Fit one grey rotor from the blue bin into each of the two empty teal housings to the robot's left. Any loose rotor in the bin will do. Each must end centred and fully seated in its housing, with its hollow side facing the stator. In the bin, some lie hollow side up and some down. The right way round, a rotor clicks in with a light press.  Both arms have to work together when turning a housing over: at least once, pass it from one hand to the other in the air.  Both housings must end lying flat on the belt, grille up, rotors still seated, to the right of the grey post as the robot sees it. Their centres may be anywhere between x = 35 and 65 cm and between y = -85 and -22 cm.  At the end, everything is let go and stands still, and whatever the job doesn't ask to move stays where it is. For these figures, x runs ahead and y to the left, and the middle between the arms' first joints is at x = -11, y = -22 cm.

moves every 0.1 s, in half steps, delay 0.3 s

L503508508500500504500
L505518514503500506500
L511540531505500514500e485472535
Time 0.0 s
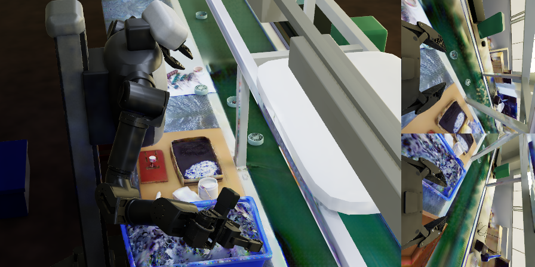C534 R536833616563557554565500424093e437816639 L487834881578556472466501406093e400816825

L516558545506500520500e489462551
L517576555506500528500
L522588562509500529500
L526590566509502531500
L526590568509500531500
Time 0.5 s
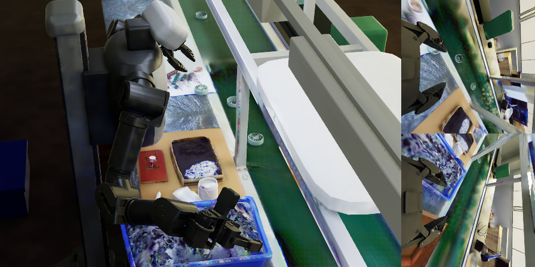C534 R536833616563557554565500424093e437816639 L490846891570567476467501406093e401811833

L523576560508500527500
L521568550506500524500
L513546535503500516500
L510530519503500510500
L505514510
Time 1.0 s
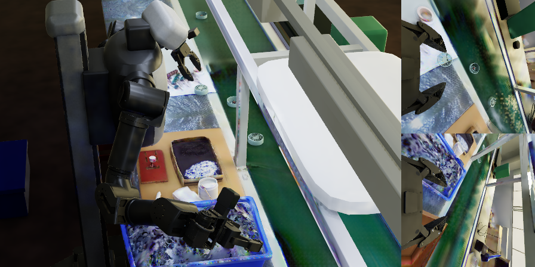C534 R536833616563557554565500424093e437816639 L495866907551584483467501406093e412804847

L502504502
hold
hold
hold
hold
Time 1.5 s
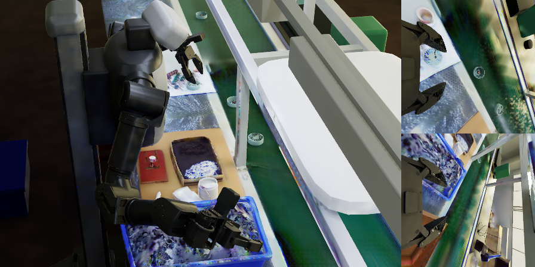C534 R536833616563557554565500424093e437816639 L496870910547586484467500405093e417802850

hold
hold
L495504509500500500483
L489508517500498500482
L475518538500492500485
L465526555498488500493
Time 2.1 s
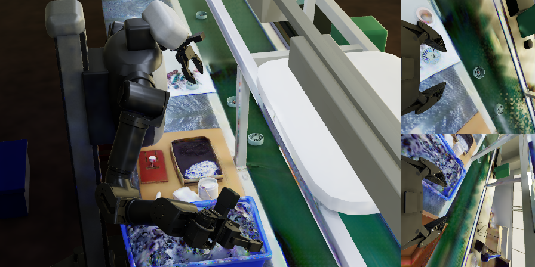C534 R536833616563557554565500424093e437816639 L496870911547587484467501406090e418802851

L463532558498486500500
L469530553500488500500
L481534530498492500500
L491536513
L496534502
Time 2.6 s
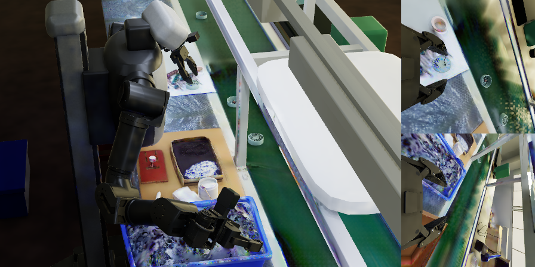C534 R536833616563557554565500424093e437816639 L489877923549587488475501403075e423799853

L498528500
L500514498
L500504498
hold
hold
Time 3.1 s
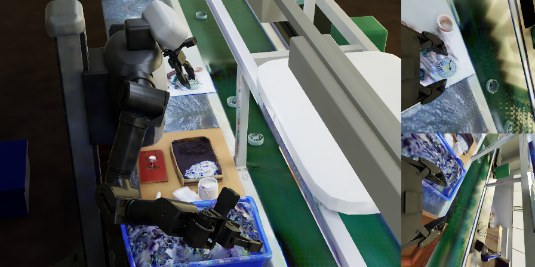C534 R536833616563557554565500424093e437816639 L487883925549587488477500403075e429797855

hold
R497498512502496496500 L500502500500500500479
R494496523503492494500 L500502500500500500479
R488490549507486487500e468496507 L502500500500500500483
R484484572508478479500e457496512 L500500500500500500491
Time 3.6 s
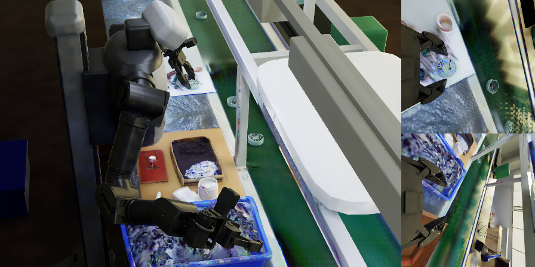C534 R536833616563556554566499424093e436816640 L487883925549587488477500403073e429797855

R474490593510472477500 L500500500500500500491
R473488603512470475500 L500500500500500500491
R474484609513468471500e472506529
R478480608513468471500e474500518
R471490607514468475500 L500486500
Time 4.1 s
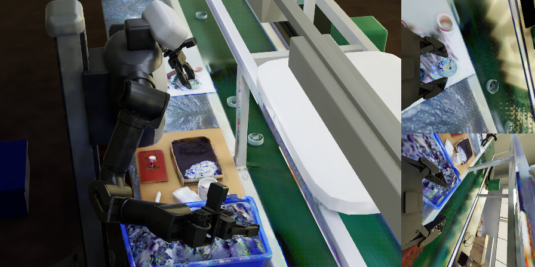C534 R531829636558540571579491440093e430817645 L487884925549586488477500403063e429797855

R472486609514466473500 L500472500
R475482607514468473500e495506514 L503452486498502498490
R477482606513468471500e494500505 L503440472494502497490
R471488607514466475500 L509446439485506493490
R474486609514466475500 L512456413477508490490
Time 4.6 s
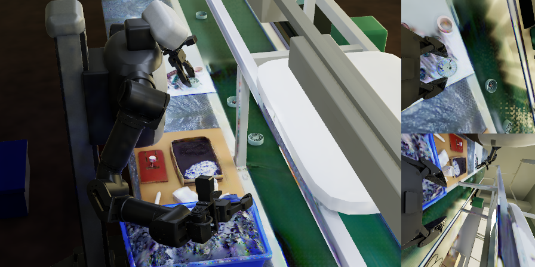C534 R525823664542515589588472463093e428820653 L487878923549586487477499403063e425798854

R476480609513466471500e521510510 L513462394473510488490
R476480609515466471500e522508500 L512460390473510488490
R474484609514466473500 L512458388473510488490
R474482611514466473500 L512458386473510488490
R476478609513466471500e545512508 L512458386473510488490
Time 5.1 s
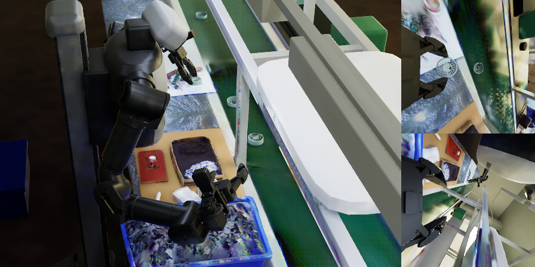C534 R518818691516497599586452485093e432823656 L490867901554578467469481407063e414803849

R475480607513466471500e552508497 L514460386471510489490e462502481
R473482607513466471500 L514460386471510489490e461496485
R474480609513466471500 L506466387473512492490
R477482598512468475500e571506512 L510464385473512490490
R478484586510470477500e571502508 L512460382471510491490
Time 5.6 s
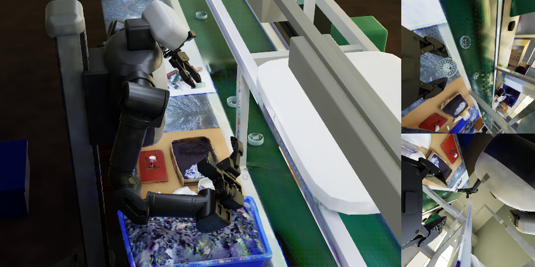C534 R511814718484486598572431502093e443826659 L495856871557559443458462418063e406807841

R485490560507480483500 L512460382471510489490e474504478
R491492539505488490500 L512460382471512489490e474500482
R495498516502494496500e522494482 L506466385471512493490
R499498506e519488462 L512462382471512491490
R500504498 L512462384471510489490
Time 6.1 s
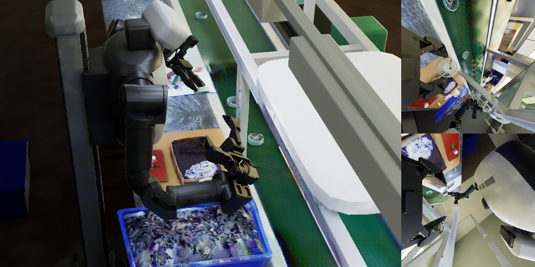C534 R507810737461484591557418510093e457827662 L498845842556536425447447434063e401810834

L514458384471510489490e493516466
Re513488471 L514458384471510489490e493516468
Re517484462 L510462383471512489490
R498506500 L509462381469512489490
L514458382469512489490
